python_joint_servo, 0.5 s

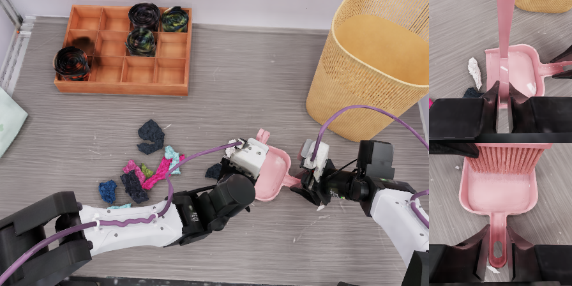R joints -7 81 35 -20 -52 -61, 271 -220 56, 34 76 -56, 91 -41 0, 25. L joints -65 110 60 21 -33 -18, 286 -107 90, 80 -43 -41, -46 -89 3, 10. Camera 4 -33 863, 40 1 -92, 5 -100 2
right.servo_j([-0.125, 1.417, 0.607, -0.343, -0.905, -1.062])
right.gripper.move(0.025)
left.servo_j([-1.132, 1.916, 1.055, 0.360, -0.574, -0.316])
left.gripper.move(0.010)

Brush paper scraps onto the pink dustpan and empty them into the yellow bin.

right.gripper.move(0.000)
left.servo_j([-1.130, 1.931, 1.072, 0.304, -0.598, -0.307])
left.gripper.move(0.000)
